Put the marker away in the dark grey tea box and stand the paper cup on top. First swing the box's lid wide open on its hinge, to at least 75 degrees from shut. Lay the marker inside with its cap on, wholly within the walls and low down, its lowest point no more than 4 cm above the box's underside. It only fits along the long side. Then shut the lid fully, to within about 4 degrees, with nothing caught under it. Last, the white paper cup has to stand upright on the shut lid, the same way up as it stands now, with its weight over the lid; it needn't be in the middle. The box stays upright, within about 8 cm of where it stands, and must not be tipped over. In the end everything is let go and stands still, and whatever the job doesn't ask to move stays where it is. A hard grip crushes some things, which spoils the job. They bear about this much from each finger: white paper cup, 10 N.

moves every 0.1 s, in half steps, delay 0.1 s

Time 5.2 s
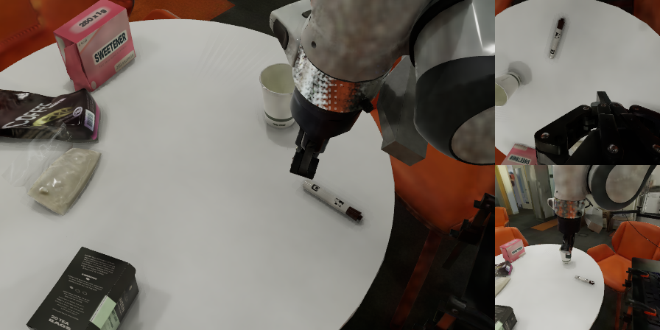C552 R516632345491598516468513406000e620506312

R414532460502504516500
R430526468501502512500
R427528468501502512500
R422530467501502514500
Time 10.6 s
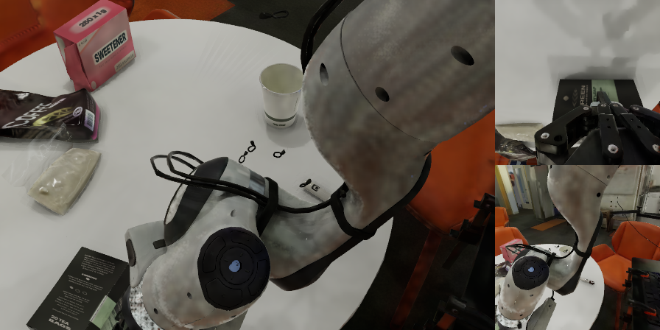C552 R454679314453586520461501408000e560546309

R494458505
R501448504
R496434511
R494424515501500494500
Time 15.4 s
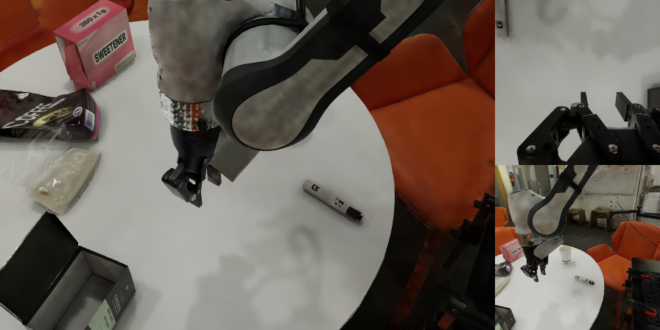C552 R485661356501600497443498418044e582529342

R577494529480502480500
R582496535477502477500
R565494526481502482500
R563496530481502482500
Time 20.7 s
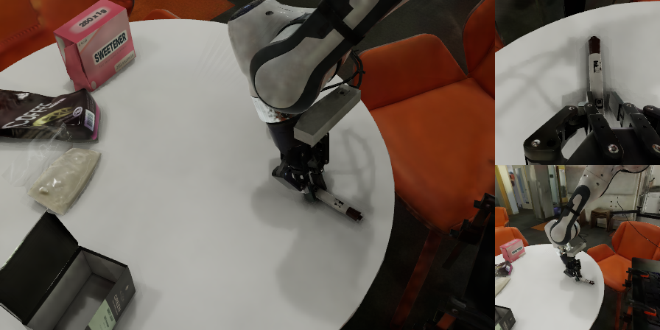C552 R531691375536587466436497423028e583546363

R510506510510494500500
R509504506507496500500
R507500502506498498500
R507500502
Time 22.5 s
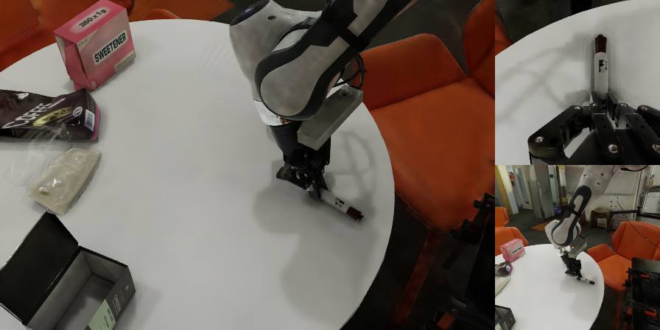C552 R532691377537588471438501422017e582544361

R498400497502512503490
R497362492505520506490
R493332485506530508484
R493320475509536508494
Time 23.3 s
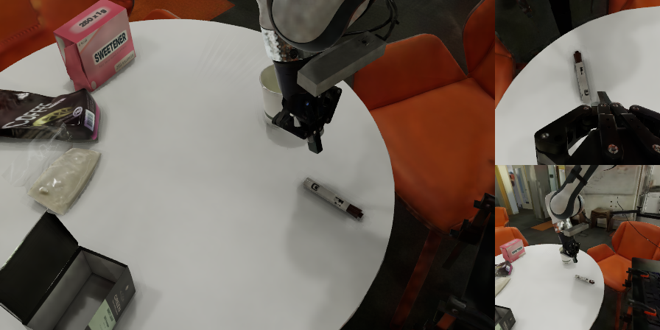C552 R527660377523593473422501437000e594525349

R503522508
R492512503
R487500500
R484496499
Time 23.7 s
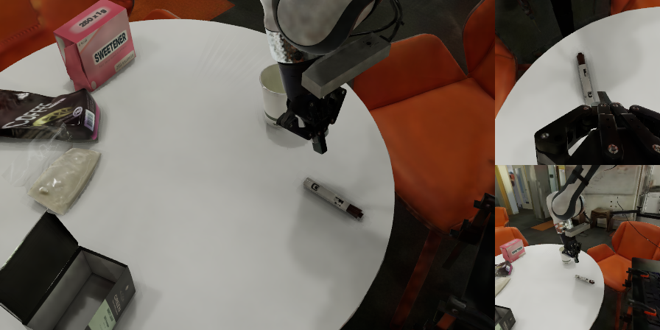C552 R530662378524593473422502437000e595524349

R484496499
R486496498
R489498496
R492500493
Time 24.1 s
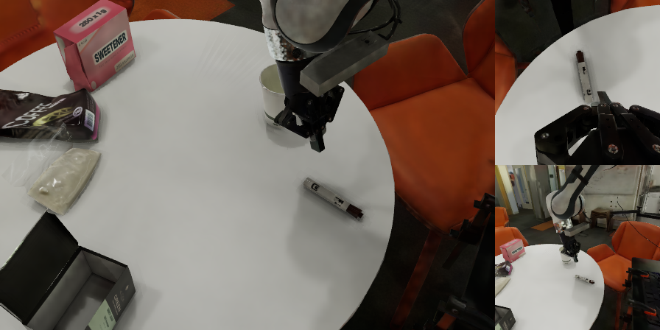C552 R528661378524594474422502437000e594524349

R495502494
R499502496
hold
hold
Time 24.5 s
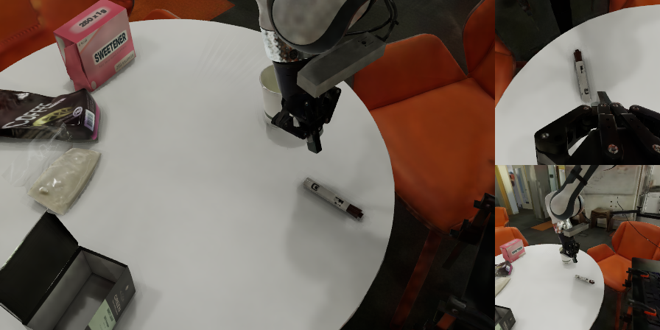C552 R527662378523593473423501437000e594525349

R502496499
R503496500
hold
hold
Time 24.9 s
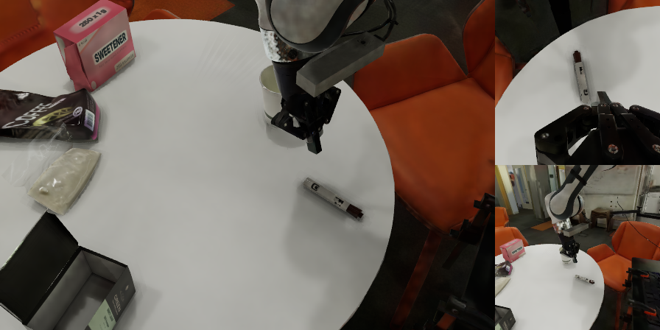C552 R527662377524593473423501437000e594525349

hold
R500528507495492496540
R498556514491484494540
R496558518492484493540
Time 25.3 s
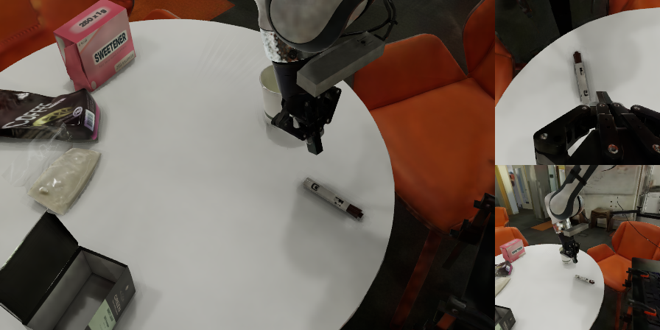C552 R528662377525593472424501435007e593526350

R494580525491480492532
R495590529491476489523
R493596530491472489514
R500594523496478491505
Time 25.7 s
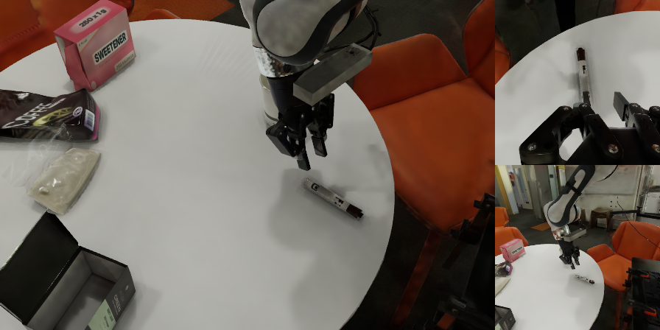C552 R528672378530590467429498429041e588533356

R504584515498484494500
R509570508501490494500
R507550510505492496500
R507540510506494498500
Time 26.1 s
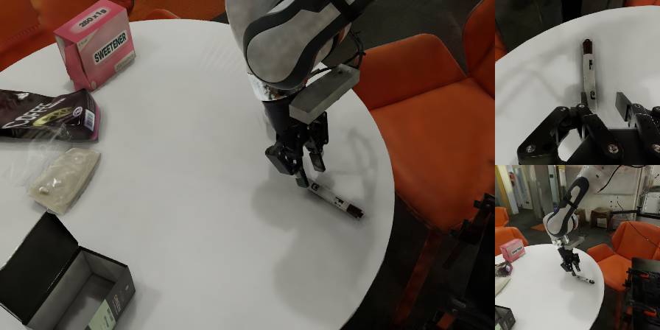C552 R529683378534587465434496425044e584542361

R504532509507494500500
R504530509508494501500
R504530509508494501500
R506528508510494500500
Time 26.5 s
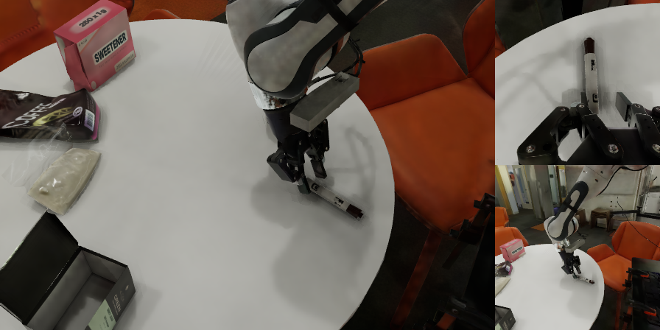C552 R530687378535587464434496425044e582544362

R508528507510496500500
R509528506508496501500
R509526506508496501500
R510522507508496501500
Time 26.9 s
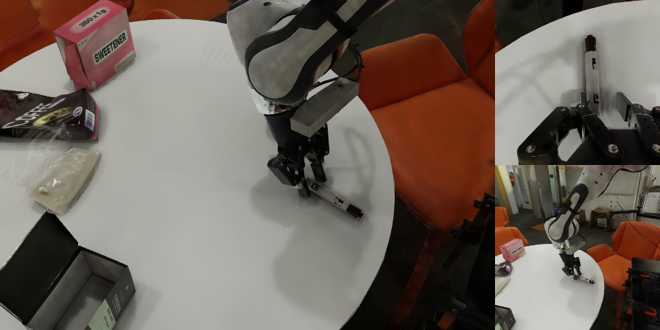C552 R530689377535587465434496425044e582545362

R509518508508496501500
R507514510510496500500
R506512508510496500500
R506510508510496500500
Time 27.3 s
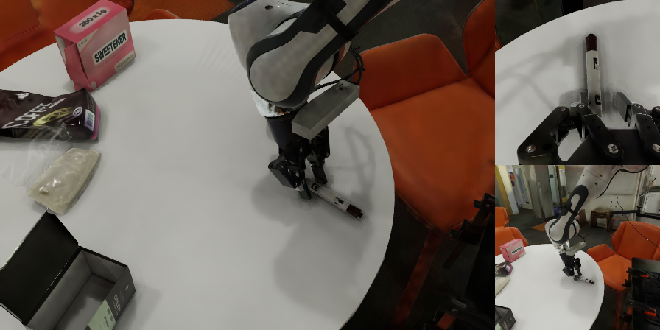C552 R530690377535587465434496425044e582546362

R506510508508496501500
R506508505507496500500
R507504502
hold
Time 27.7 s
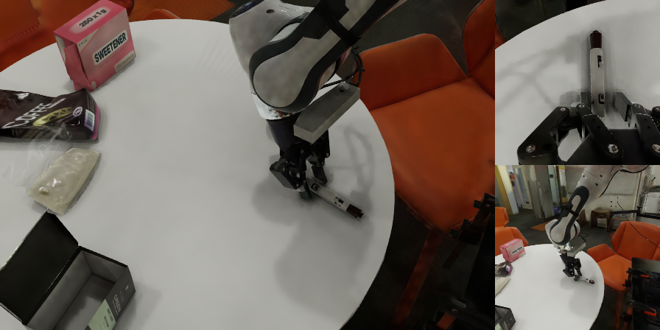C552 R531692378535588468436497423044e581546362

hold
hold
hold
hold
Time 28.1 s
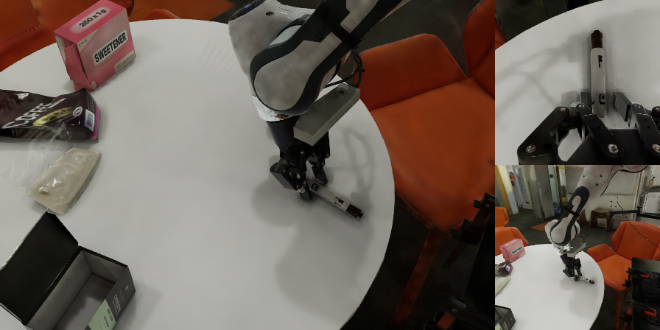C552 R531692378536588469436499423044e581546362

hold
hold
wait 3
R503496500502500499495
R510494500503500498495
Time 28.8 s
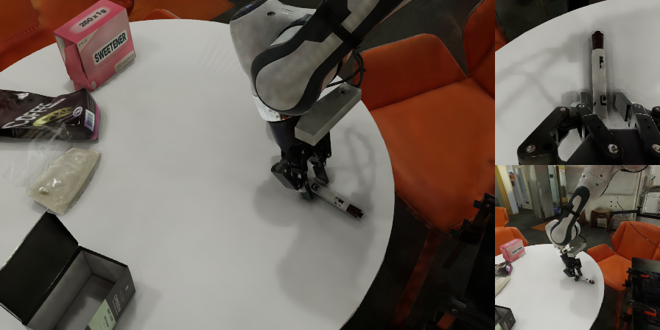C552 R531692378536588469436499423043e581546362

R514494499
R512494499502500499489
R507496500502500499489
R503498500503500500492
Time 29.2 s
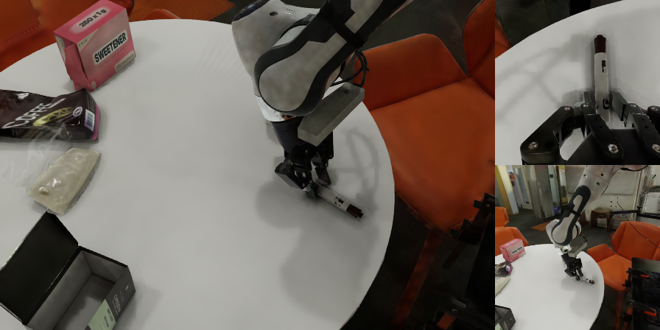C552 R533691378537588470436500423032e582545361

hold
hold
hold
hold
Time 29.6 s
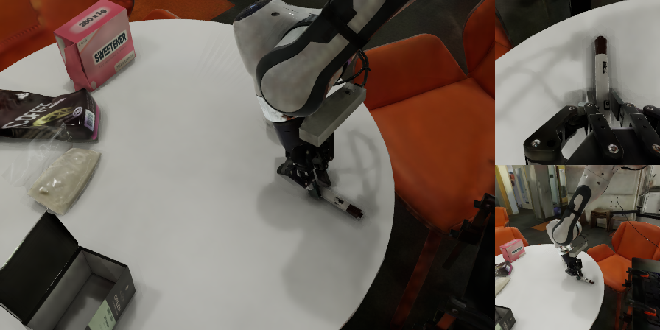C552 R533691378536588470436501423028e582544361

hold
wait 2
R500500500500500500472
R500500500500500500472
R500500500500500500475
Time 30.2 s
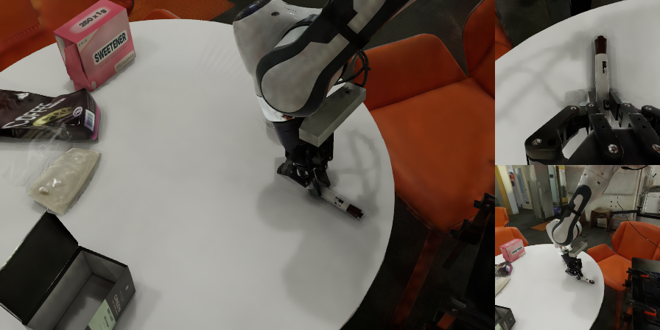C552 R533691378536588471436501423021e582544361

R500500500500500500482
R500500500500500500483
R500500500500500500483
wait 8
R497472500498502501490
R497444500
R497402500500512503490
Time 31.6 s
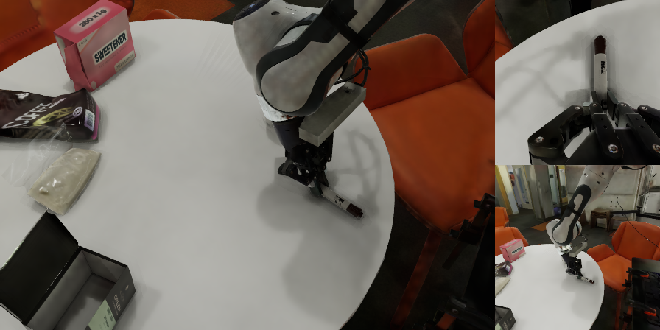C552 R533690379536589471436501423017e583543360

R500368493502522506490
R497342482503530508490
R496332475504534509490
R480348457506540511490
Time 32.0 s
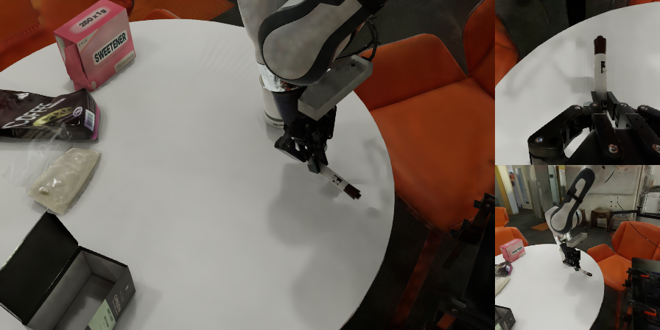C552 R531674381531591473429503429017e588533355

R462370444507544512490
R446412430505544514490
R434446427505542514490
R437474435504536512490
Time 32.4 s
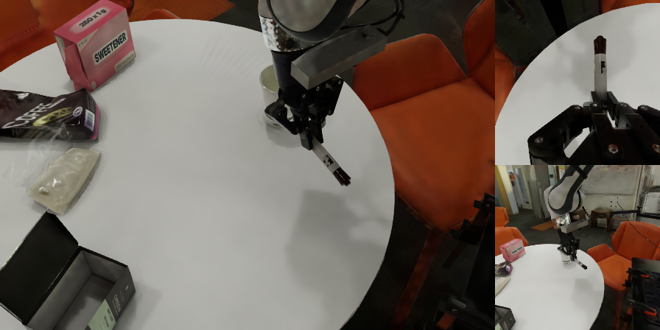C552 R525655375520594474416502445017e595522345

R431490437503536510490
R426496436504536512490
R420496438504536512490
R417494435506534511490
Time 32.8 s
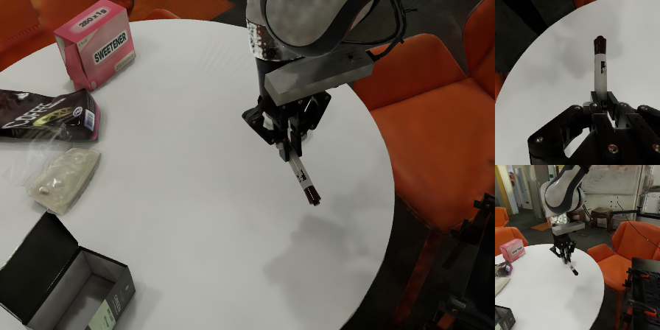C552 R515654367511597476408500460017e595519340

R415492434506534511490
R415492434504534512490
R415492434504536512490
R416494436504536512490
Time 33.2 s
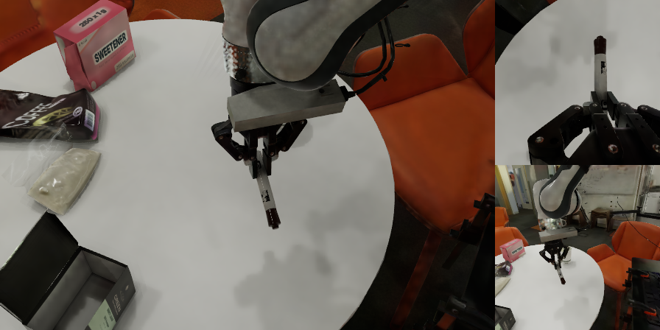C552 R503653358502598482403497475017e593519336

R417496438504536512490
R417498438506536511490
R417502440506536511490
R417506448506534508490
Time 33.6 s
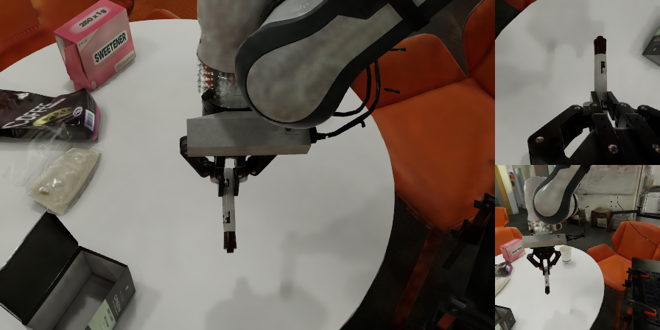C552 R491651348493599486401492493017e590519332

R415508449506532508490
R411510452509534508490
R408510455509534508490
R402512454509534508490
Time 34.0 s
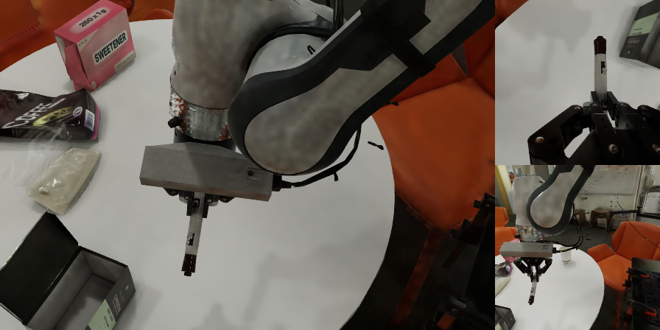C552 R481650339486599494401486509017e586520328

R400514455508534507490
R398516459508532507490
R394524467508528507490
R395528475506524505490
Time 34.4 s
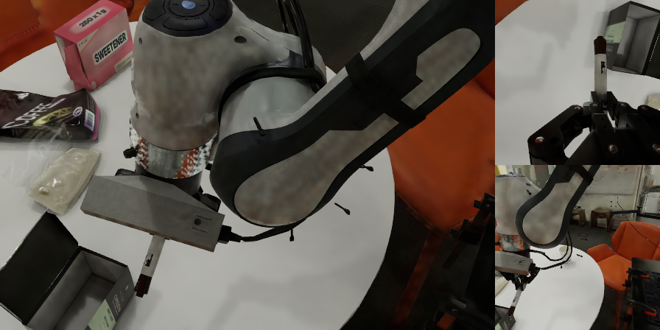C552 R469649331480598501405481524017e581523322

R401532483505520504490
R413532488504516502490
R435530497503510500490
R446528501502508499490
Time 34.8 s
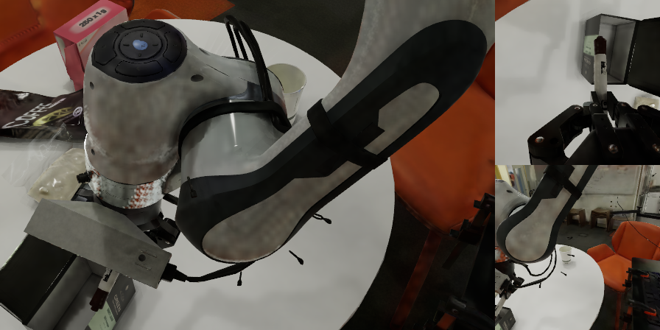C552 R458651326477597506408476532017e574528319

R452526504500508497490
R457524503502508496490
R461524502502506496490
R464524500502506496490
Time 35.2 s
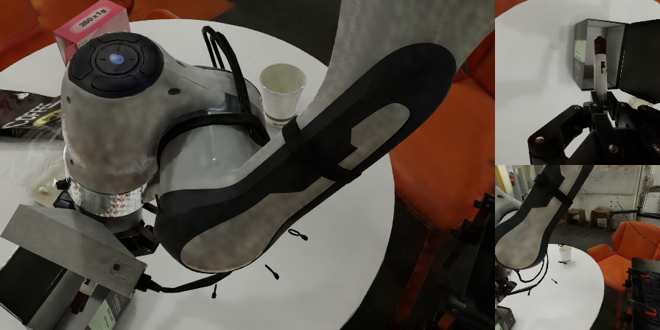C552 R453652326476597507410475535017e571532318

R467524500502504496490
R468524502501504494490
R471524502501504494490
R475522504501504494490
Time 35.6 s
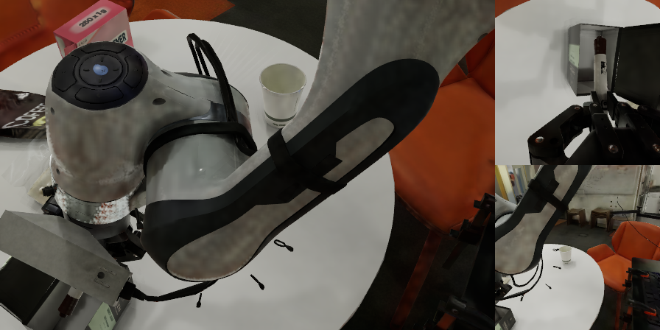C552 R449653325475596508410474536017e569534317

R481520505501504494490
R486520505501502494490
R491520504501502494490
R492518506501502494490
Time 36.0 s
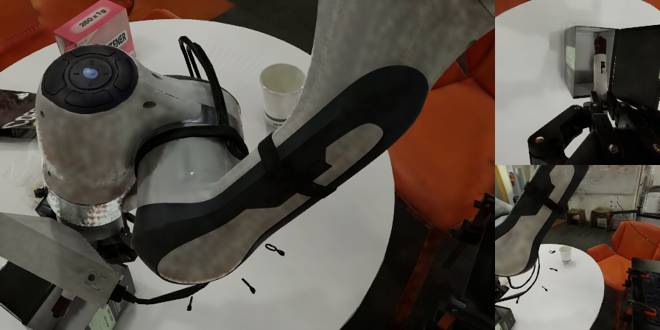C552 R448653325475596508411473537017e567535317

R492518506501502494490
R491516504
R492512503
R496508501
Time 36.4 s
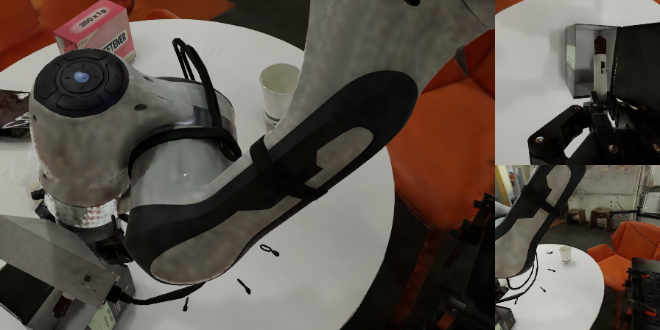C552 R447655325477597509411475537017e566537317

hold
hold
R502496499
R503496498
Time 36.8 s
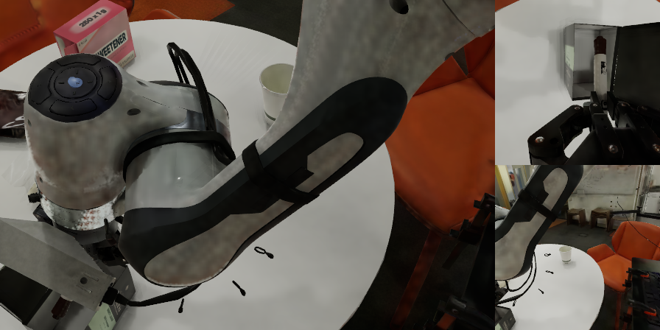C552 R446656325477597509411475538017e565538317

R504496499
R504496499
R504496499
R504496499
R504498499
R504498499
R504498499
R504498499
R504498499
R504498499
R504498499
R504500499
R504500499
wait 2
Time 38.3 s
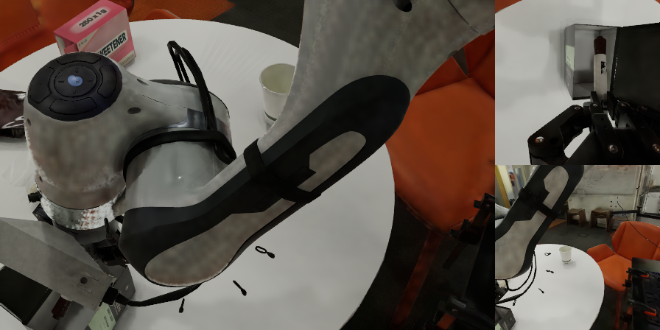C552 R446655325477597509411476537017e565538317

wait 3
R489520499502502499490
R480538497502504499490
R473558498
R464572500
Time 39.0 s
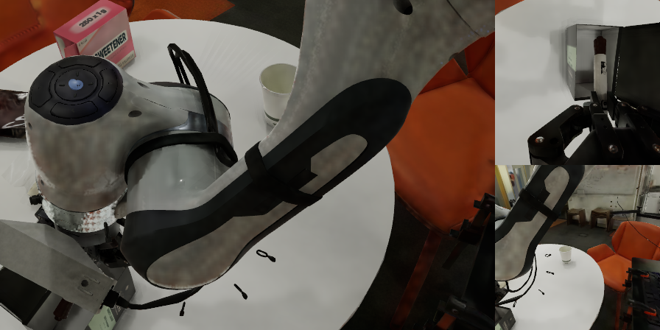C552 R447657325478597509411476539017e565538316

R458582504
R452584506
R450584508
R449582506
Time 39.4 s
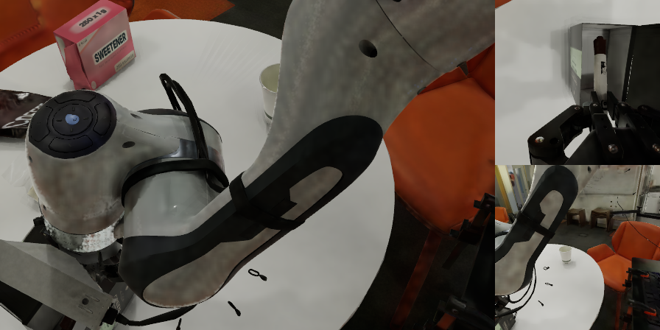C552 R446666324480598509411478539017e561544316

R452572506
R455564507
R458552507
R462542506
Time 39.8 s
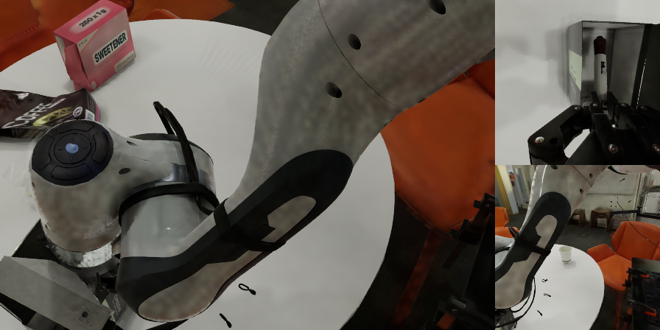C552 R444675325481598510411478539017e557551316

R466530506
R470522503
R472516503501500504514
R474514502501500504506
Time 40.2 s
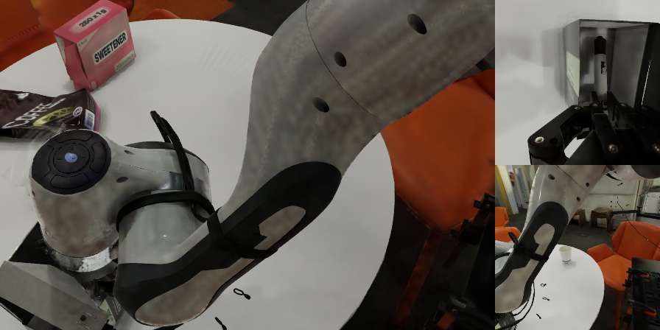C552 R442678325480598510411478539017e556554316

R475514504501500504506
R478514504
R481514502
R486512501
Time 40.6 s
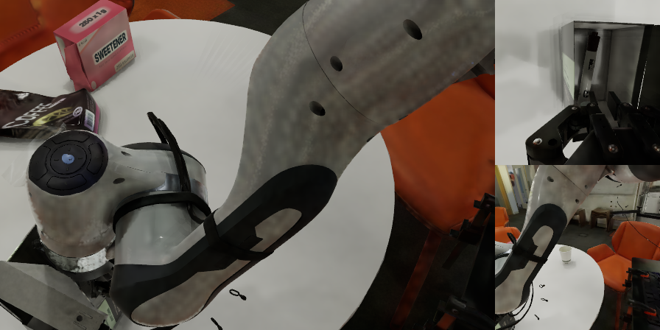C552 R441679326479597510411477539022e555555316

R490508500
R496502501
hold
hold
